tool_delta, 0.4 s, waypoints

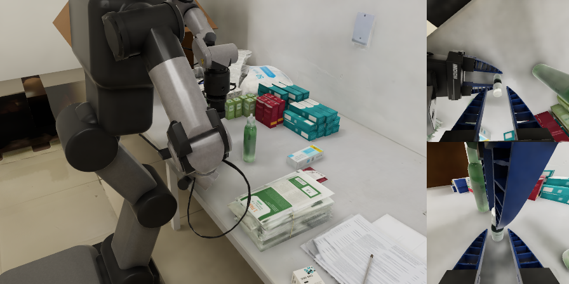R 10 691 1099, 21 26 94, 98 0 -22, 45. L 10 630 1103, -1 100 1, -7 -1 100, 42. Camera 708, 0 53 85, 100 0 0

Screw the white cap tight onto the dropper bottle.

R508500462500500500501 L500500457500500500501
